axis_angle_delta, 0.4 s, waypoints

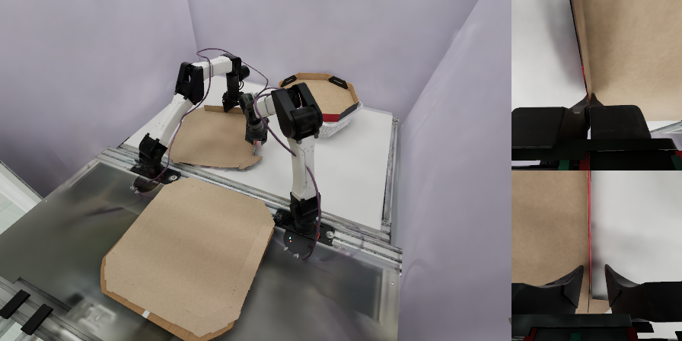R 303 -7 27, 54 13 -83, 28 -96 3, 38. L 474 231 15, -3 1 -100, -97 -26 3, 1. Camera -439 -318 735, 61 26 -74, 40 -92 0

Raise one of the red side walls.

right position: -0.1 0.2 0.3; rotation: 0.87 0.50 -0.05 0.8; gripper: 4.1
left rotation: -0.11 0.16 -0.98 0.5; gripper: 0.0
